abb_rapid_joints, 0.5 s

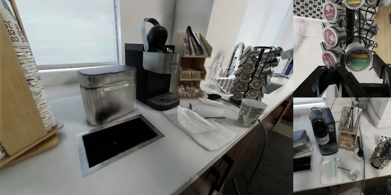R joints 5 -52 -61 -149 13 164 -67, 347 -416 321, 88 -13 -46, 15 99 1, 50. Camera 270 487 329, 74 -53 -42, -57 -82 4
MoveAbsJ [4.5,-52.5,-61.2,-149.4,12.7,164.1,-66.7], vmax, fine, tool0;
g_MoveTo 49.5;

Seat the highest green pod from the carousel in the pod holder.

MoveAbsJ [3.4,-52.7,-60.5,-149.7,12.3,163.3,-66.3], vmax, fine, tool0;
g_MoveTo 9.7;
